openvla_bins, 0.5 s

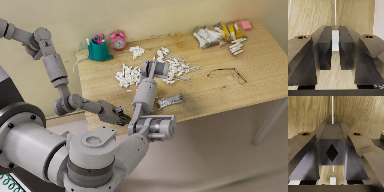R 5 89 1390, 0 59 81, 42 73 -54, 0. L -78 115 1361, 54 28 79, 41 73 -54, 7. Camera 1188, 0 -59 -81

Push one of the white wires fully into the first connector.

128 127 126 128 128 128 0 122 131 125 136 141 116 0
